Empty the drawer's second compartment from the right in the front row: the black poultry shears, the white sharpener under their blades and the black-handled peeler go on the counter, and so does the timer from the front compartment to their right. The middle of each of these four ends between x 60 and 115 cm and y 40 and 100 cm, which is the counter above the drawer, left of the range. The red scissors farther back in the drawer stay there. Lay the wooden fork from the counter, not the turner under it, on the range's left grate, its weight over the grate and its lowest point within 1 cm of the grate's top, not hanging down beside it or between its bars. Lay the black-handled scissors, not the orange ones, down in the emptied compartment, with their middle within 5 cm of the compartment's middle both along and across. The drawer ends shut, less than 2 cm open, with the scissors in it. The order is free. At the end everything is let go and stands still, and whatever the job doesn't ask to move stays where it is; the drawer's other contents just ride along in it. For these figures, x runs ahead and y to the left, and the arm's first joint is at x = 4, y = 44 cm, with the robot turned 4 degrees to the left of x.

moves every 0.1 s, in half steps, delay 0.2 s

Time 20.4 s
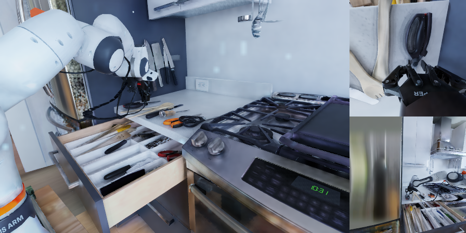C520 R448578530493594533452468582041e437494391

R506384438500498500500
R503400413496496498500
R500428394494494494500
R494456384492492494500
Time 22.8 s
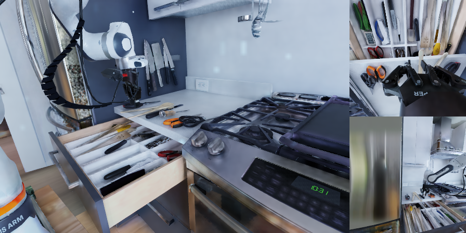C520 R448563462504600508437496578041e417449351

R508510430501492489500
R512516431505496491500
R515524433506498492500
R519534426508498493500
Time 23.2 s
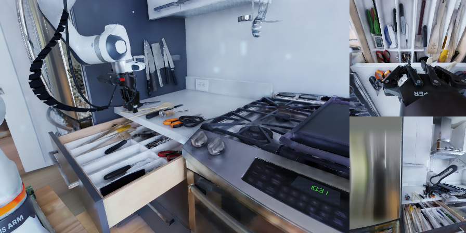C520 R448567449506600504434501575041e411447346

R518526441508498493500
R521534443508498493500
R522538446508500493500
R524550442510500494500
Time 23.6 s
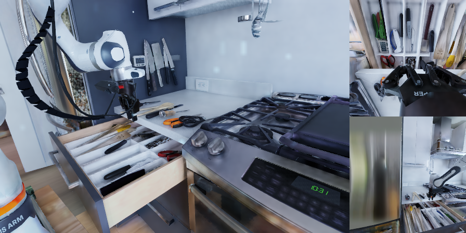C520 R449573440507600503434502575041e408446344

R522540455510500494500
R523546458510498494500
R523550460510498494500
R526558459507498495500
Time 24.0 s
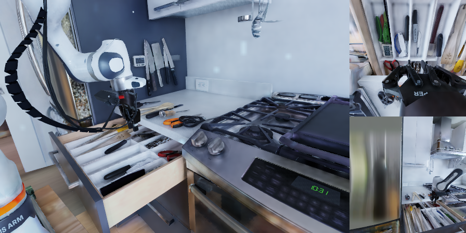C520 R451581431507600504434502575041e408446343

R524552468507498495500
R524550476507498495500
R519544485509498496500
R516540491509500496500
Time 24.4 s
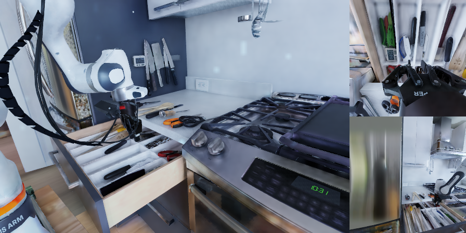C520 R453589423508600504434502575041e411446344

R514534494508500498500
R513528498508500498500
R512522504508500498500
R511518506510502498500
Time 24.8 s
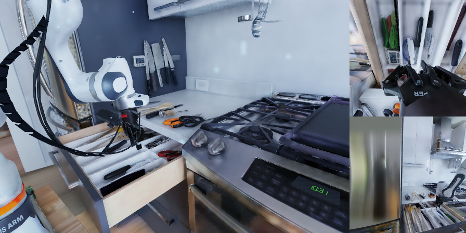C520 R455596419508600504433503574041e416447345

R510516507510502498500
R508514506510502498500
R508514506509500496500
R507510508509500496500
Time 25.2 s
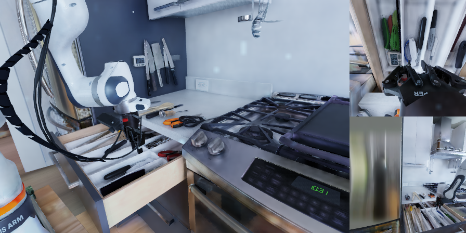C520 R456598417508600504434503575041e419448346

R505506512508500498500
R502502517510500498500
R501498519510500498500
R501496519510500498500
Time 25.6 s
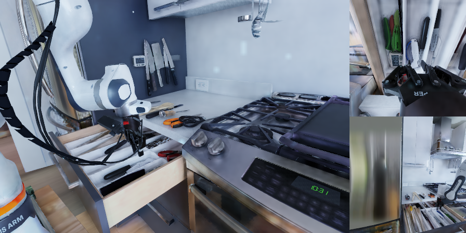C520 R456600416508600503434503575041e420448346

R501496519510500498500
R501498514508500498500
R501500507
hold
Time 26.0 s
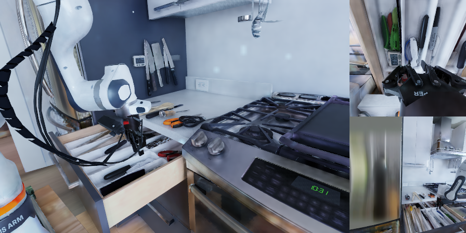C520 R456599418509599507433501575041e420448346

hold
hold
hold
hold
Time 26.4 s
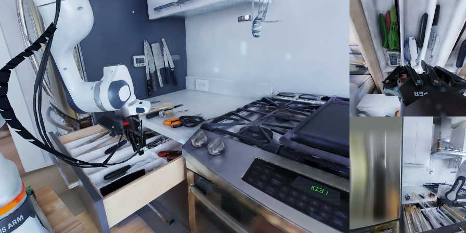C520 R456599418509599508434500575041e421449347

hold
R488524493488502496500
R475548487478504490500
R473564488477504492500
R477568497480504494500
R492562507487504495500
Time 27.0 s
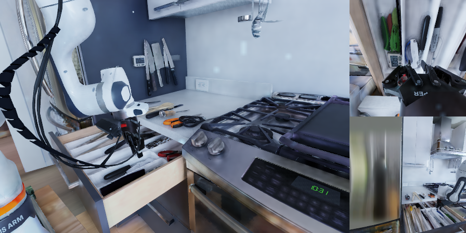C520 R453604415513599502434507575041e423450349

R506558510490504497500
R510540512493502496500
R511526513495502497500
R511512513
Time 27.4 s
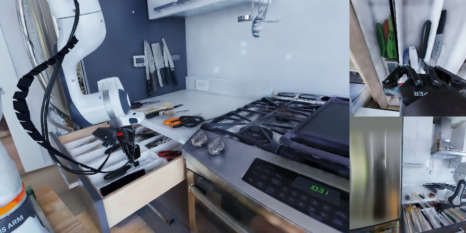C520 R451612415513599498435510575041e429454354

R509502514
R498498504
R488498493
R477498483
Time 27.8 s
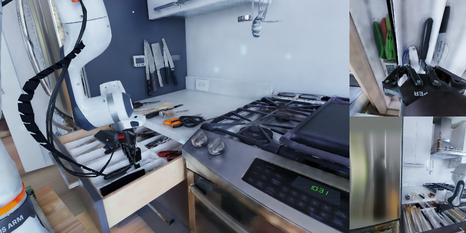C520 R451614415513599497436511576041e431455356

R468498474
R461496468
R457492466
R453492461
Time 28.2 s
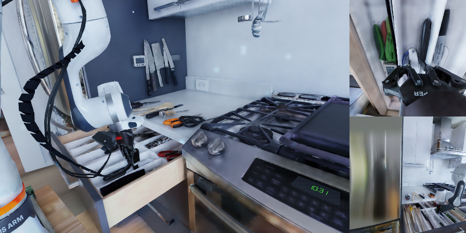C520 R449615413514599496436512576040e430455356

R451492460
R461492468
R472492476
R482492486
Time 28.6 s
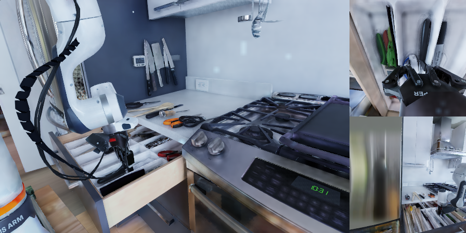C520 R444615409515599496436513576040e428454355

R489492492
R500478500
R507464508
R526462523507496504500
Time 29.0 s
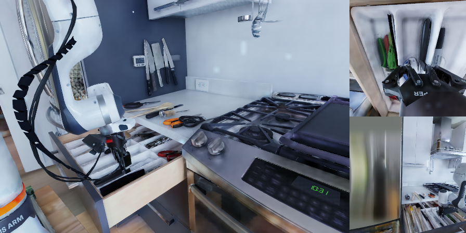C520 R443615408515599495436513576040e426453355

R540466535512494507500
R554478543518492509500
R563490547520492513500
R565500553520492513500
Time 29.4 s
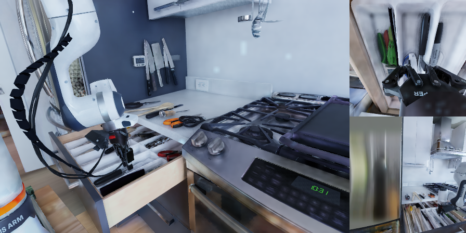C520 R448610413512599502434506575040e427452353

R559508554519492515500
R544514549516494513500
R525514538510494510500
R512510529505496507500
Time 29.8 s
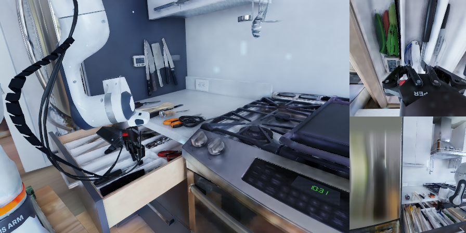C520 R457610417507599511432497574040e431454352

R503520524503498506500
R502526522
R504526518
R504530518
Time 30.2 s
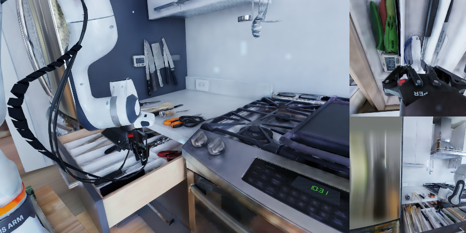C520 R457611419505599512432495573040e435456353

R506528519
R506528519
R506522519
R504516522
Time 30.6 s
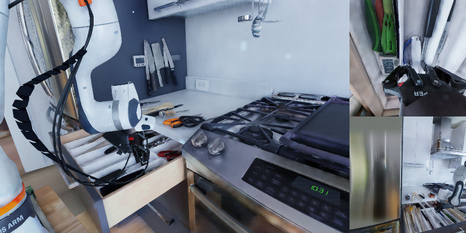C520 R457615419504599512432494573040e437458355

R500510525
R497506528
R498504524
R501504519
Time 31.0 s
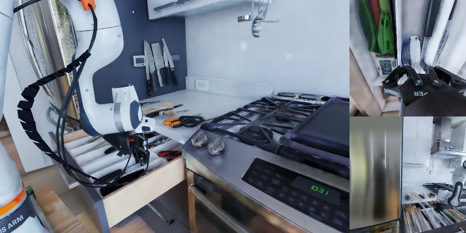C520 R456616421504599512432494573040e437459357

R501504519
R501504519
R501504519
R501504519
R501504519
R500504518501498498460
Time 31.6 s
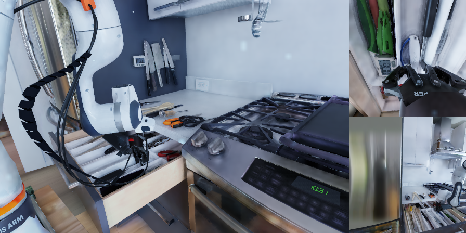C520 R456616421504599512432494573040e437459358

R499502515500498500460
R498502508500500500464
R500502500500500500473
R500502496500500500474
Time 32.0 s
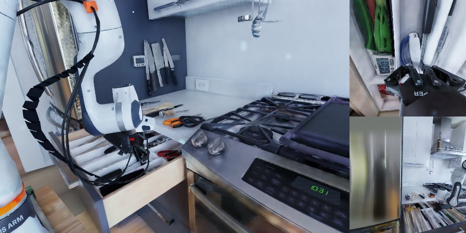C520 R456617424505599513431494572027e438460359

R500502496500500500474
R500502496
R500502496
R500502496
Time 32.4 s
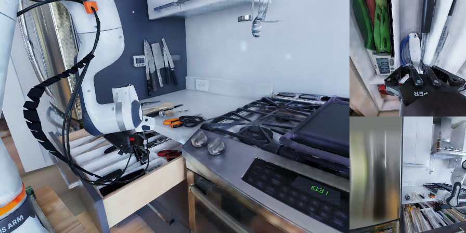C520 R456617424505599513431494572027e438460358

R500502496
R500502496
R500502496
R500502496
R500502496
R500502496
R500502496
R500502496
R500502496
R500502496
R500502496
R500502496
R500502496
R500502496
R501488494
R499474493
R489462483
R480450474
R475422466
R471396460
R475368462
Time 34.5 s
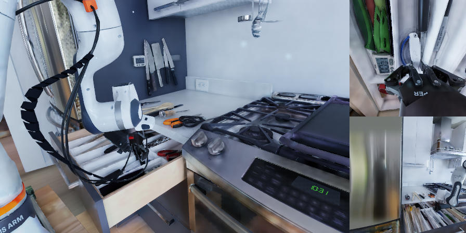C520 R455614425503599514433492573027e436457355

R479350464497494494490
R489342453491494491490e206432443
R504334441488496489490e184454443
R509366437488496489490e227472455
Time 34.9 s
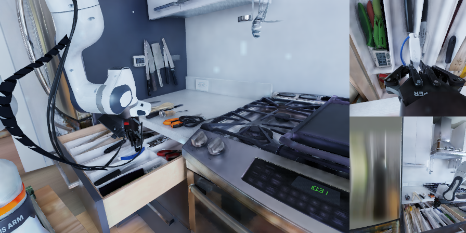C520 R450597429500598518433487573027e422450346

R515348456492496489490e247488447
R520334479495494488490
R548350507497496489490
R575372529498498492490
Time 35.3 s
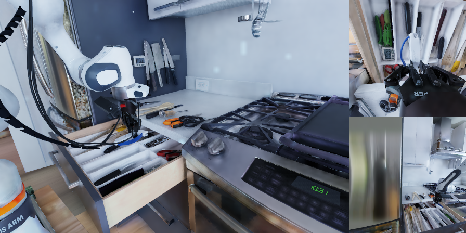C520 R451578427502599515432491573027e398445342

R589422538
R595464539
R593494538496500503490
R569512532497500505490
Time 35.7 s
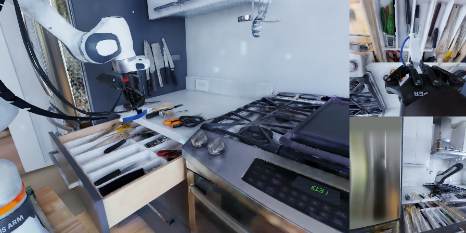C520 R463559436509598516431495572027e392446341

R563516538499500506490
R567516545
R576514554
R562512545
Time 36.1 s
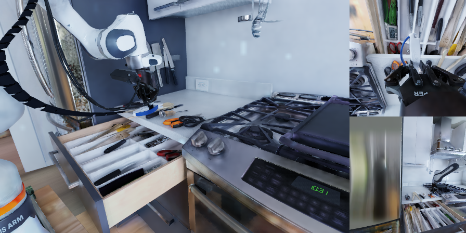C520 R471560442509599515430496572027e405446343

R565512548503502506490
R567512549503500506490
R574512553
R560512541
